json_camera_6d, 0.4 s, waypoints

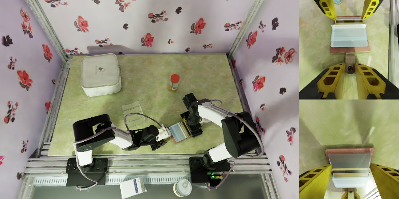R 219 153 1007, -2 51 86, 39 80 -46, 84. L 77 210 987, 70 9 70, 36 81 -47, 20. Camera 972, 0 -50 -87
{"right": {"position": [0.219, 0.153, 1.007], "rotation": [0.922, -0.325, 0.211, 0.387, 0.799, -0.459], "gripper": 0.084}, "left": {"position": [0.077, 0.210, 0.987], "rotation": [0.610, -0.584, -0.536, 0.364, 0.807, -0.465], "gripper": 0.020}}

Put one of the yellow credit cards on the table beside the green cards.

{"right": {"position": [0.253, 0.138, 1.011], "rotation": [0.922, -0.326, 0.210, 0.387, 0.797, -0.463], "gripper": 0.080}, "left": {"position": [0.078, 0.210, 0.987], "rotation": [0.611, -0.582, -0.537, 0.362, 0.808, -0.465], "gripper": 0.015}}
